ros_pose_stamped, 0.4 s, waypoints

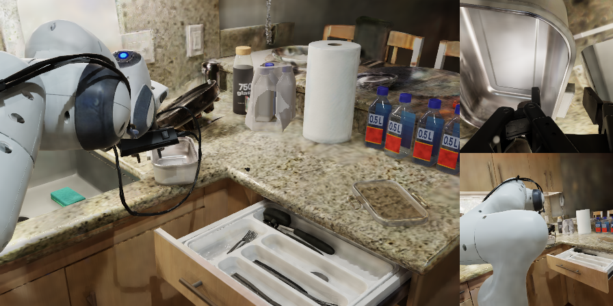R 669 585 50, 38 35 -86, -83 53 -15, 46. Camera -6 -350 553, 66 63 -40, 69 -72 0
pose: {position: {x: 0.6692, y: 0.5847, z: 0.0497}, orientation: {x: -0.481, y: 0.835, z: 0.058, w: 0.262}}
gripper: {position: 0.0463}

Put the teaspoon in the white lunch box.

pose: {position: {x: 0.6718, y: 0.5731, z: 0.1078}, orientation: {x: -0.484, y: 0.834, z: 0.058, w: 0.259}}
gripper: {position: 0.0395}
